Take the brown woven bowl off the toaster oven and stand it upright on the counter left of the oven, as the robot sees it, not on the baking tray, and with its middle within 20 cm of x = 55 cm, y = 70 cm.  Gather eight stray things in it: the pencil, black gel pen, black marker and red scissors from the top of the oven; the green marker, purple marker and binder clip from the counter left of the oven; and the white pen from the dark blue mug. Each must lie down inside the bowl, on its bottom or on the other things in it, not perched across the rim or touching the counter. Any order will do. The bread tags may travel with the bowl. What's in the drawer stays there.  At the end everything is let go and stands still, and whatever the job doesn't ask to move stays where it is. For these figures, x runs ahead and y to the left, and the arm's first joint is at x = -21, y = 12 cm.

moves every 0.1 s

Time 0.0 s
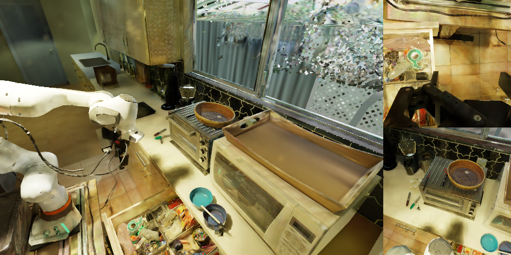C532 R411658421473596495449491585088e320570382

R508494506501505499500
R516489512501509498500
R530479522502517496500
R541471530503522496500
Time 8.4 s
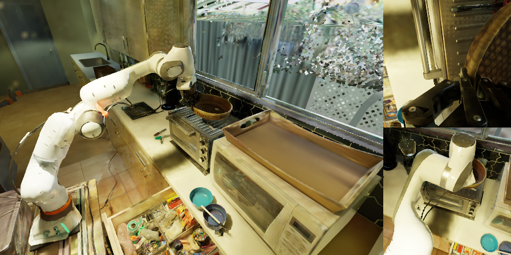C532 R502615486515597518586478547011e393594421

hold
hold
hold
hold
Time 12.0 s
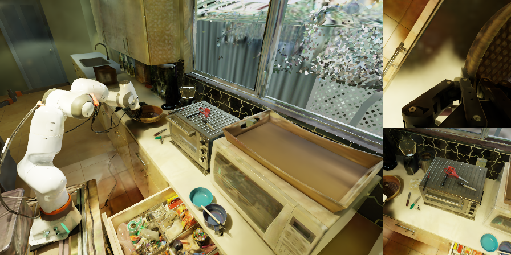C532 R398682571508596527533472590010e363588442

R497548510502497496490
R499540507502498496490
R498534507502498497490
R497525507502497497490
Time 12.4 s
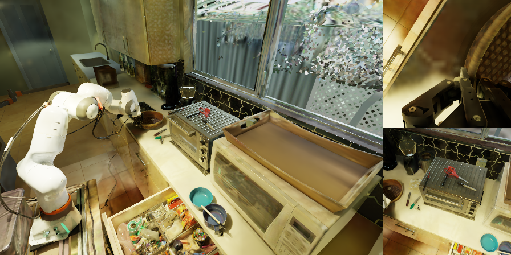C532 R399695571508596527533472590011e365592446

R496518507502497497490
R496513507502497497490
R496511507502497496490
R496508506502497496490
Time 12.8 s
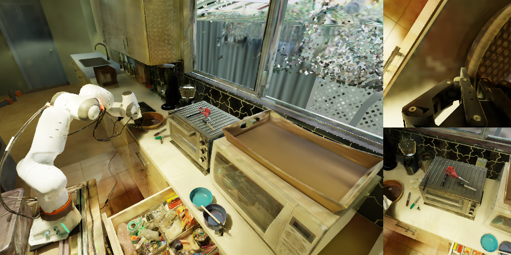C532 R399698572508596528532471590010e365593447

R495506505501497497490
R495505505501498497490
R495504505501498497490
R495504505501498497530
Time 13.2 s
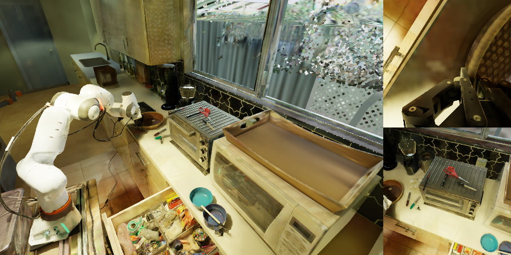C532 R399699572509596528532471590011e365593447

R495504505501497497530
R496504504501498498529
R497503502501498499520
R500502501500499499510
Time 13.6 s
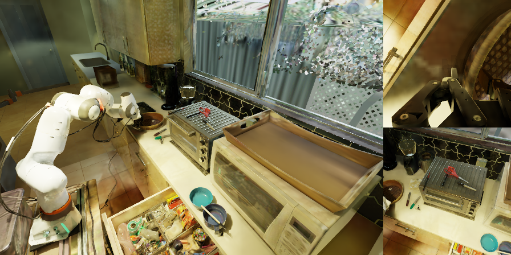C532 R397700573510595529530469590039e365594448

hold
hold
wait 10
R499491497
R498482495
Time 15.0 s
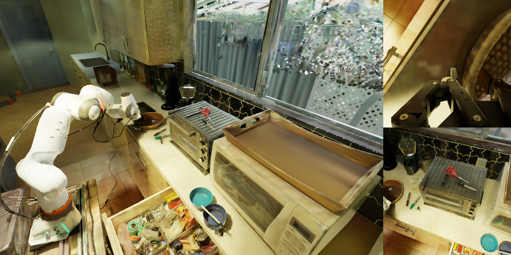C532 R398699573511595529529469590040e365593447

R497465488
R497450482
R510437473497494498500
R523430465496488497500
